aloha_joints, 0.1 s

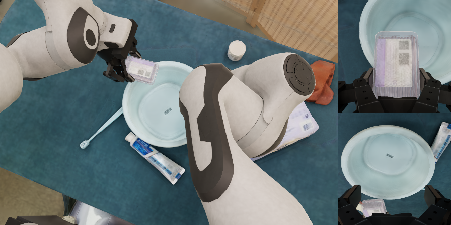R joints 3 0 11 -130 33 132 37, 502 -48 233, 0 42 -91, -100 -1 0, 85. L joints -3 11 1 -127 -37 136 64, 551 156 164, 5 -43 -90, -99 -11 0, 57. Camera 234 -77 1030, 26 11 -96, 38 -93 0
[-0.061, 0.195, 0.010, -2.214, -0.654, 2.367, 1.116, 0.67, 0.055, 0.008, 0.190, -2.276, 0.582, 2.302, 0.639, 1.00]

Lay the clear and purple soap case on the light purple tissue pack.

[-0.147, 0.072, -0.062, -2.314, -0.634, 2.386, 1.016, 0.19, 0.055, 0.006, 0.190, -2.277, 0.579, 2.299, 0.642, 1.00]
